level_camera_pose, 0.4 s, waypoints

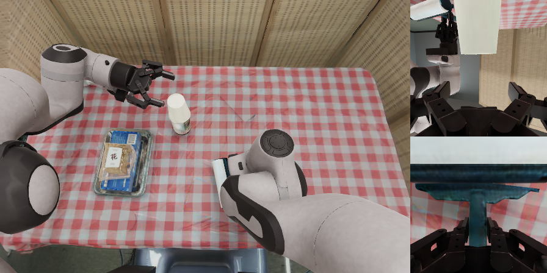R 152 799 158, 1 100 -3, -17 3 98, 25. L -108 603 376, 96 10 -28, 28 0 96, 85. Camera 863, 0 93 36, 100 0 0
R538700289501600497483503598025 L473651344596510472528500596085

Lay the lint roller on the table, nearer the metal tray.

R537707288500600500484500599000
